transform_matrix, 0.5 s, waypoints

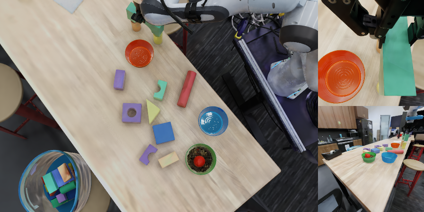R 451 -450 160, -1 0 -100, -86 -50 1, 35. Camera 668 71 1243, -9 -17 -98, -88 47 0
matrix: 0.504 -0.864 -0.007 0.451 -0.864 -0.504 -0.004 -0.450 0.000 0.008 -1.000 0.160; gripper: 0.035

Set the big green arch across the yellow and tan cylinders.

matrix: 0.506 -0.863 -0.003 0.449 -0.863 -0.506 -0.003 -0.449 0.001 0.004 -1.000 0.144; gripper: 0.000
